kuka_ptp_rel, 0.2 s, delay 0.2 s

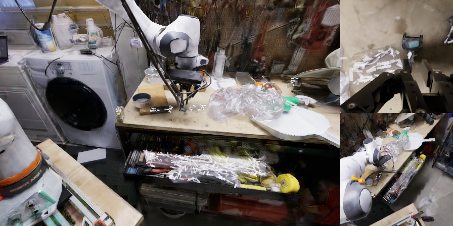R joints -1 23 -17 -112 10 135 -38, 589 -173 37, 0 0 -100, -25 97 0, 22. Camera 22 -509 453, 64 48 -59, 59 -81 -2

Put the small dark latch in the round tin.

GRIP(22.2)
